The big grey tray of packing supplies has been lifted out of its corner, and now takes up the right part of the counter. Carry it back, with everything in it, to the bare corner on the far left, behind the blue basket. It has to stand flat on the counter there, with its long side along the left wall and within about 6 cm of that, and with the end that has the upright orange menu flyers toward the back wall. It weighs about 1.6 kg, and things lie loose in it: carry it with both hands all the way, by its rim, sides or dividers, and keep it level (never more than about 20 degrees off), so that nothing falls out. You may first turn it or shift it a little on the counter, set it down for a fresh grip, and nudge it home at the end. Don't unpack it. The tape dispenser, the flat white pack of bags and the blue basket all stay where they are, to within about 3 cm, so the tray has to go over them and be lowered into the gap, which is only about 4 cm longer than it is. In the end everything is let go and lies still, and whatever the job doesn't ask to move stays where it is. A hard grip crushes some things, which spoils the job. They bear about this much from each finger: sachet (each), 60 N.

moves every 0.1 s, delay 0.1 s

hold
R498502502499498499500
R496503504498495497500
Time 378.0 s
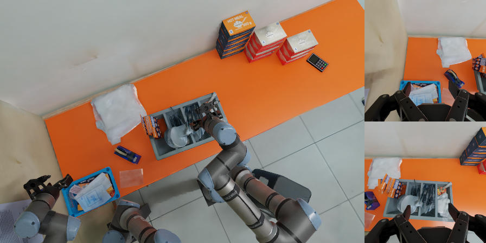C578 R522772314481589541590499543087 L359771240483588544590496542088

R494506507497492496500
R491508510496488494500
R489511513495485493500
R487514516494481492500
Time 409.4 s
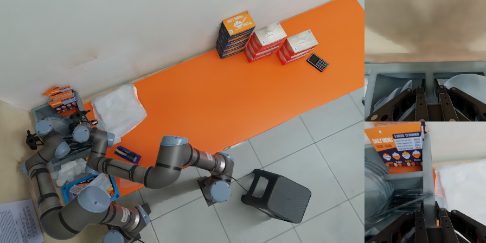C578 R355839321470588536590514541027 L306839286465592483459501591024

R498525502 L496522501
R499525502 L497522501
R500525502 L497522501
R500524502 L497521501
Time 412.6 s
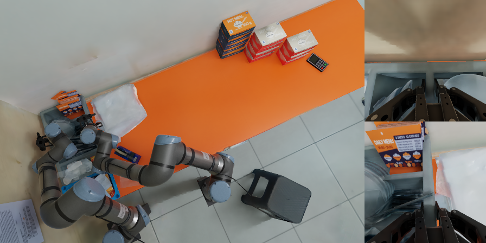C578 R353860322470588536590514541027 L305860287465592484459501591024

R501503501
R501502501
R501502501
R501502501
R501502501
R501502501500501500521 L499500500501500500514
R501502501500501500521 L499500500501500500514
R501502501500501500521 L499500500501500500514
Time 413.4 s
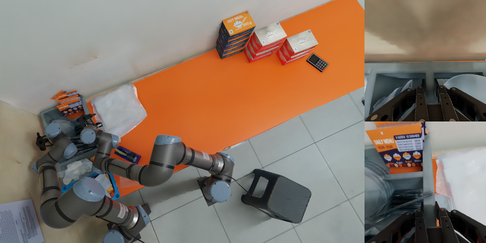C578 R353860322470588536590514541027 L305860287464592484459500591024

R500500500500500500521 L500500500500500500514
R500500500500500500521 L500500500500500500514
R500500500500500500506
hold
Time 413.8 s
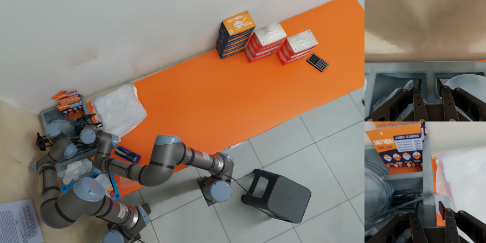C578 R354860322470588536590514540048 L305861287465592484459500591038

R502495497 L501493501
R504490495 L502487502
R509474489 L505470503
R514460483 L507453505
R519443476 L511435506
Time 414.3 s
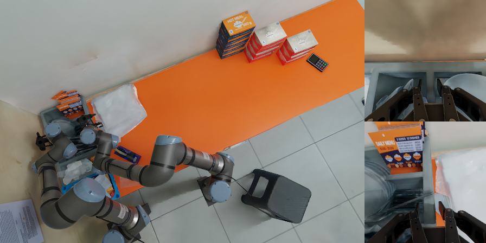C578 R354858321470588536590514540048 L305858287465592483459501591038

R524431471 L514421507
R524430471 L514420507
R524433472 L514423506
R518452480 L510443504
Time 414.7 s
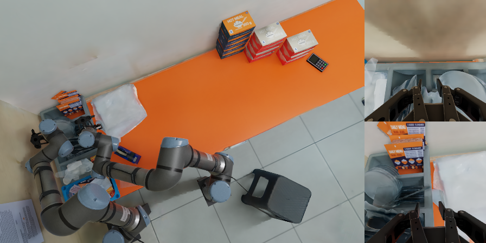C578 R359843315470588536590514540048 L308842289465592484459501591038

R512469487 L507461503
R507483493 L504477502
R504492496 L502488501
R502496498 L501493501
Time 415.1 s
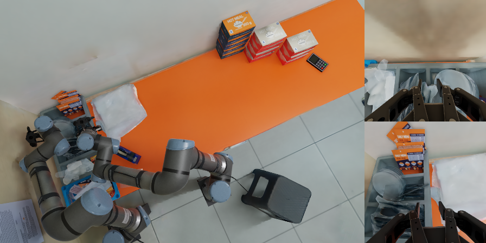C578 R362833311470588536590514540048 L310831289465592484459501591038

R501499499 L500496500
L500497500
hold
hold
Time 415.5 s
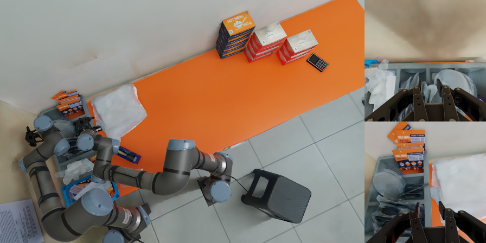C578 R363832310470588536590514540048 L310830290464592484459500591038

hold
hold
hold
hold
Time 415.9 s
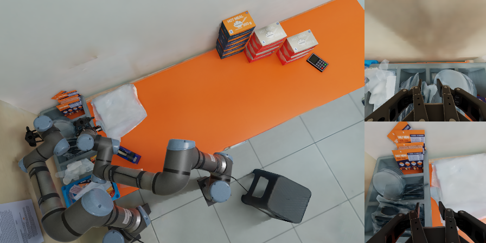C578 R363832310470588536590514540048 L310829290464592484459500591038

hold
hold
hold
hold
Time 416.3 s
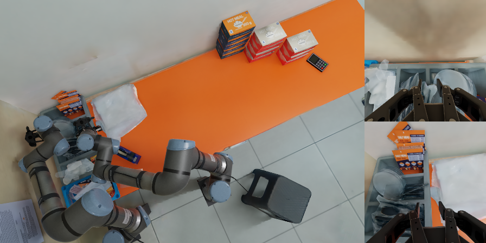C578 R363832310470588536590514540048 L310829290464592484459500591038

hold
hold
hold
hold
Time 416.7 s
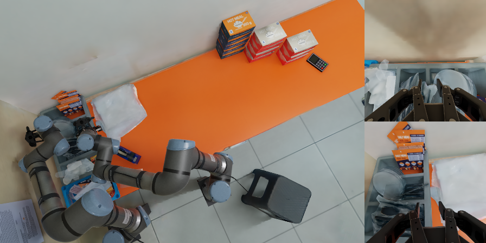C578 R363833310470588536590514540048 L310829290464592484459500591038

done
